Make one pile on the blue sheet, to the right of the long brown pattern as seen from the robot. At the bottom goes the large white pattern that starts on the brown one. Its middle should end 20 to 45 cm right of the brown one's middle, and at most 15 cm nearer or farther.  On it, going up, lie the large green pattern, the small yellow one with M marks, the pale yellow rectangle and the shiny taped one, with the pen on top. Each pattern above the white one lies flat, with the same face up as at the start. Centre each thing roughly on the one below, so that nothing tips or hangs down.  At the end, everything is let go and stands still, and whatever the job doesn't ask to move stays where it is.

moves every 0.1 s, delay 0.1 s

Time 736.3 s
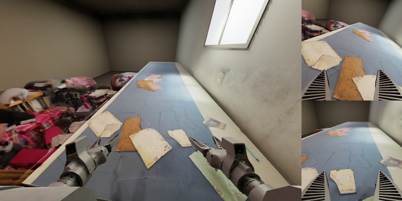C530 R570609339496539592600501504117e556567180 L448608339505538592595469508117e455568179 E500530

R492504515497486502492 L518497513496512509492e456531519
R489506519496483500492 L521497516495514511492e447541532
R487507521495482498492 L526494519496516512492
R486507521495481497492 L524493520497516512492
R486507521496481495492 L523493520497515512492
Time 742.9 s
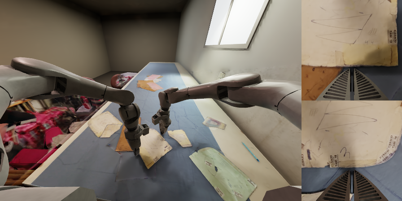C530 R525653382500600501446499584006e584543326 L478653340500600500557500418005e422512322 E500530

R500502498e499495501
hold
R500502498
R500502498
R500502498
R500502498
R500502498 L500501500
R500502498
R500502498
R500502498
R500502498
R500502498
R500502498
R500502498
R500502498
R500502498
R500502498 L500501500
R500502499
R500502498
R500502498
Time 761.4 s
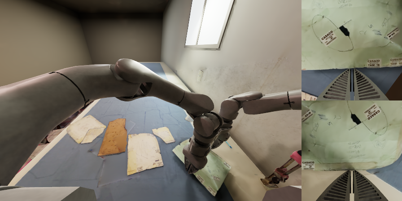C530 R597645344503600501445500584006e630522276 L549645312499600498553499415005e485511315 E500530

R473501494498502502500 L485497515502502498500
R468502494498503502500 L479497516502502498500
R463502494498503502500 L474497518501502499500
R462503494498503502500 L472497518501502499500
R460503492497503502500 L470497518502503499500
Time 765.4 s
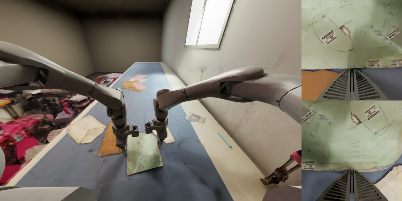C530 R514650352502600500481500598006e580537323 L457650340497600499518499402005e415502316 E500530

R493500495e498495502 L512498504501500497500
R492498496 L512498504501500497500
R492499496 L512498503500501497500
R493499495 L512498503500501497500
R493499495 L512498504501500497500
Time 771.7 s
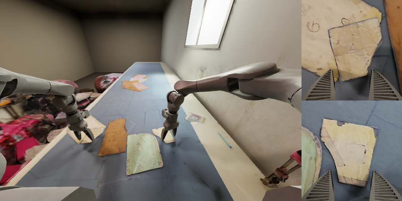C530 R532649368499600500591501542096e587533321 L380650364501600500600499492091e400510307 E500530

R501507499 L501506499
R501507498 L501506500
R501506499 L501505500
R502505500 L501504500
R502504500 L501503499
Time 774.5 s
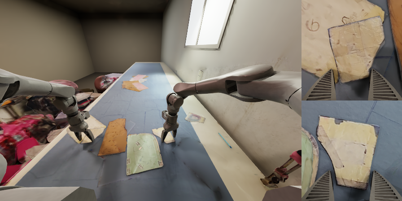C530 R536654364500600500591500541095e590537317 L383653362499600501600501491087e403513305 E500530

R500500499500500500489 L503501499499500499495
R499500499500500500489 L503502498499501499489
R499500499500500500489 L502502497499500500489
R500499499499500500489 L503502497499500500489
R500498500499500500495 L504502497499500499489
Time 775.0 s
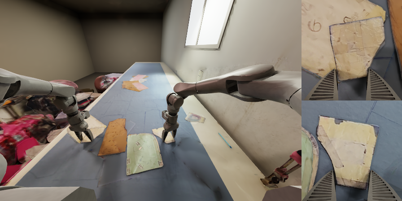C530 R537653364500600500591500541084e590537317 L383653362499600501600501491075e404513305 E500530

R499498499499500501495 L504502497499500499495
R498499499500500501495 L504502497499500499495
R499499500500500500505 L504502497499500499495
R499499502 L504502497499500499505
R500499502 L503502497
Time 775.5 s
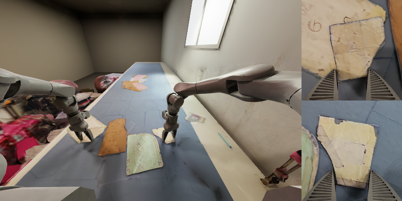C530 R536653364500600500591500541084e590537317 L383653363499600501600501491074e404513305 E500530

R500499500 L503502497
L503502497
L503502496
L503502496
L503502497
L502502497
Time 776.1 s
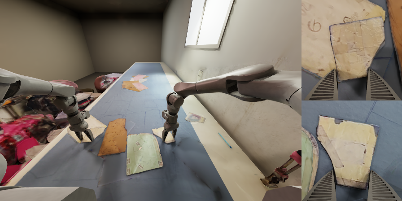C530 R536653364500600500591500541084e590536317 L383653363500600501600500491074e404513305 E500530

L502502497
L502502497
R499492499500500500508 L503495496499500500508
R498484499 L504487496
R491480494500498500500 L511481496
R484480488500496500500 L519480495
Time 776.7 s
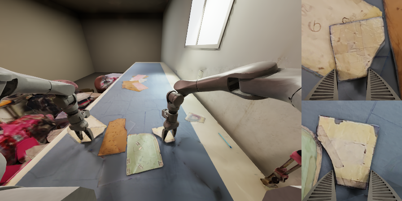C530 R535648362500600499591500542084e591534317 L385649362499600500600501491075e403511304 E500530

R478487483500495500500 L527485495
R475494482501495500500 L531491494
R473498480501496501500 L532497493
R472500480500496501500e489488505 L532499493
R472500480500496500500e485487506 L532500495
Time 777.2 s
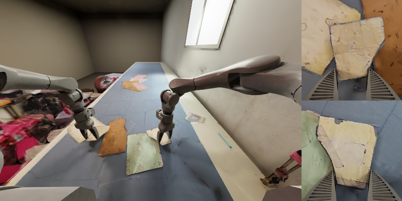C530 R524645352499600499588501548084e588530318 L400645359500600500600500492075e401506301 E500530

R471499481501495500500 L532500496
R473500480501495500500 L532500496
R473501479500496500500 L532500496
R471500479500496500500e479488505 L527500497
R472500479500495500500e478486505 L522500497
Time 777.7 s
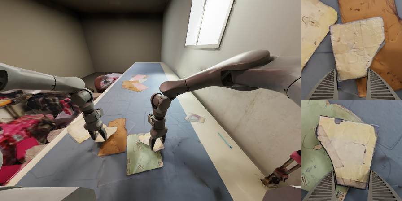C530 R510645341500600499584501554084e581526321 L415645357500600500600500492075e401505300 E500530

R483499489501496500500 L512500498
R485502490 L505500500
R485504489500498500500 L501501500
R484505487e484494502
R487504490e487491502
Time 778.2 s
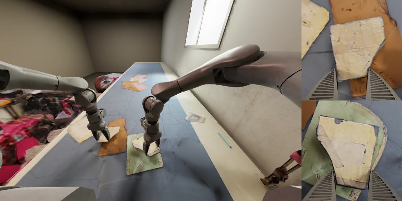C530 R502645335500600499581501558084e574523322 L418645356500600500600500491075e402504301 E500530

R492505496
R494507498
R495509497
R496509497
R498507498
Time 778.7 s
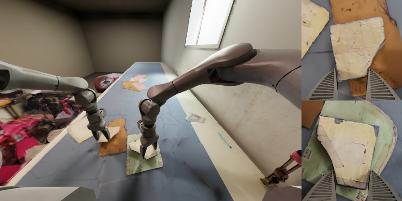C530 R499647333500600499581500559084e570523322 L418645356500600500600500491075e402504301 E500530

R499507499
R500508500e497498501
R500508501e497498501
R499505504
R499505504
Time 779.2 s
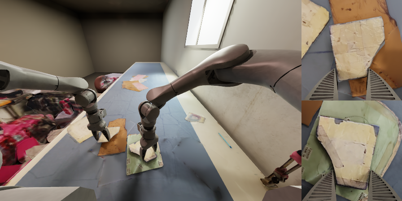C530 R499650332500600499581501559084e569523322 L418645356500600500600500491075e402504301 E500530

R500504503
R500503501
R500503501
R500503502
R500503502
R500502501
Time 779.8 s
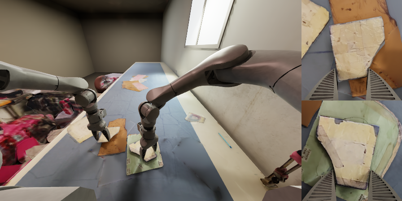C530 R499650333500600499581500559084e569523322 L418645356500600500600500491075e402504301 E500530

hold
hold
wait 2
R500501500500499500517
R500500500500499500517
R500500499500500500511
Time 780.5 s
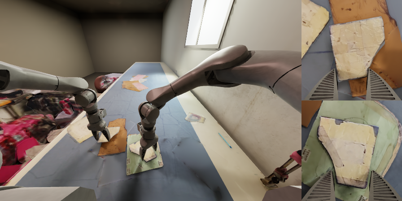C530 R499651333500600500581500559099e569523322 L418645356500600500600500491075e402504301 E500530

hold
hold
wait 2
R503492503
R505484504
R514484512500500500495 L508500497500501500500
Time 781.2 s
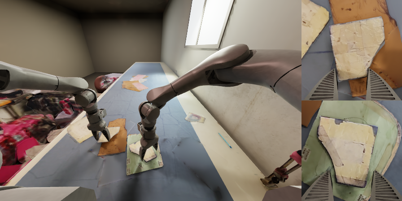C530 R501649333500600500581500559100e571522322 L418645356500600500600500491075e402504301 E500530

R521488519500499501495 L516500494
R526494525502499500495 L526499492500506499500
R529497526504498498495 L531499491501510499500
R528498525504497498495 L534499491501512500500
R527499524504497498495 L534498491500512500500
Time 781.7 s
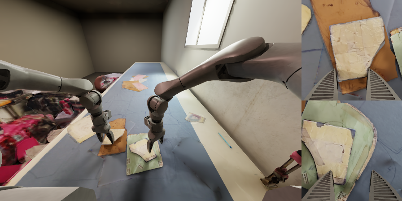C530 R513646344502600504579497561089e578519321 L431646351500600500598500480075e402503301 E500530

R528499524504498498495 L534498491500513500500
R528499525504498499495e519504496 L533499490500513500500e504503506
R528499524504498499495e520505496 L533500489500512500500e504504506
R527500521504498499495 L531503484499512500500
R526501521504497498495 L532502485500513500500
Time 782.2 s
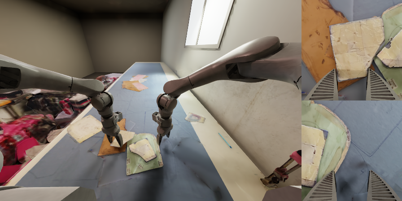C530 R527645356504599512576489564079e586519319 L447645345500600500592499460075e406503305 E500530

R528501522504497498495 L534501489500513500500
R528499524504498498495 L534500489500512500500
R529499524504498498495 L534500489500512500500
R529499524504497498495e516506495 L534500488500512500500
R529499524504498498495e517507494 L534501488500513500500
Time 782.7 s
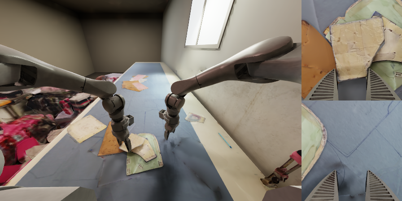C530 R541645368508598520572481567068e592519317 L464645340500600500581500442075e414503310 E500530

R527501522504498499495 L534502488500512500500e517507513
R527501522504498499495 L534504488500511500500e518508513
R528501521503498498495 L524510486499507500500
R529500523504498498495 L516513490499503500500
R529500524504498498495 L509511497
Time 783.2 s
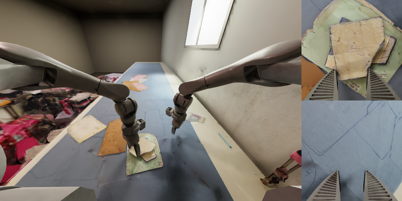C530 R555645379510596527568474568058e599521314 L477648334500600500572500430075e421505315 E500530

R528499524504498499495 L504509500
R527499525505497499495e513507493 L501506501
R528499525505498498495e513508493 L501505501
R527501522504498498495 L501502502
R527501522504498498495 L501501502
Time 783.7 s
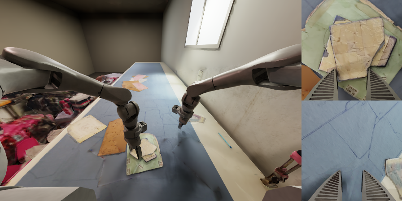C530 R570645391512593536564466569047e604523310 L478651334501600500572500431075e423507316 E500530

R528501522504498499495
R528501524504498499495
R528500524504498499495
R528500524504498498495
R528500524504498498495
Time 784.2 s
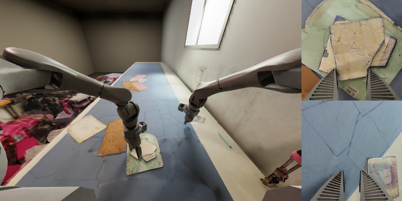C530 R584645403513590543560459568037e608525308 L478651334501600500572500431075e423507316 E500530

R527501524505497498495e508511494
R528501523505497499495e509513494
R528503521504498499495
R528502523504498498495
R526503521503498498495
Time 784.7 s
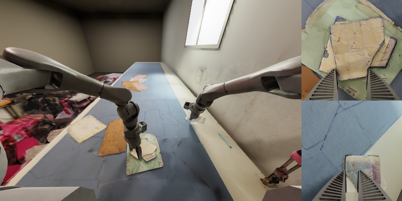C530 R598644415514585551555451567026e611528306 L478651334501600500572500431075e423507316 E500530

R516502513502499499495
R512502511502499499495
R513502512502498499495
R514502511502498499495
R511502509501498500495
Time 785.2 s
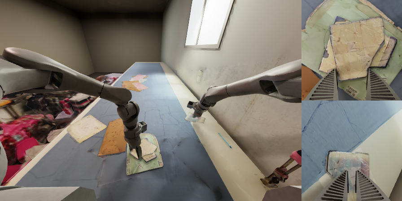C530 R606644421514583554553447566016e611530305 L478651334501600500572500431075e423507316 E500530

R507503505501499500495
R506502504501500499495
R506502504501499499495
R505501505501499499495e501507499
R504502504
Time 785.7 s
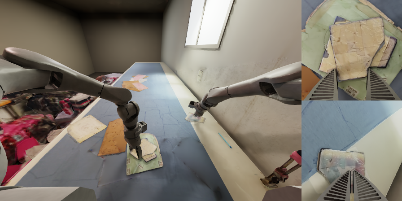C530 R609644424514581556551445566000e611532305 L478651334501600500572500431075e423507316 E500530

R505503502
R505502503
R502500505
R500500504
R498500503
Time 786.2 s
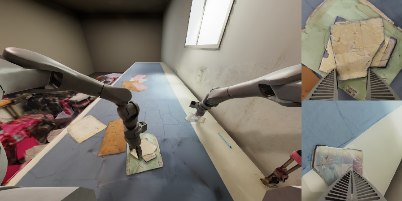C530 R612645425515582556552445566000e611534305 L478651334501600500572500431075e423507316 E500530

R497501502
R497500502
R497500501
R497500502
R498500501
hold
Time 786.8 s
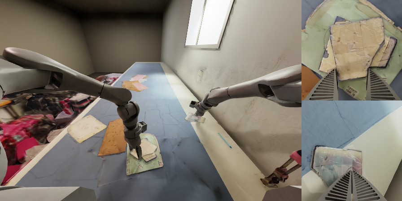C530 R612645425515581556552445566000e611534305 L478651334501600500572500431075e423507316 E500530

hold
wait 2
R501503505505499499500 L500500500500500500521
R503505510509499498500 L500500500500500500521
R505512512512500497500 L497492501500500500514
R506514515515500496500 L495485502
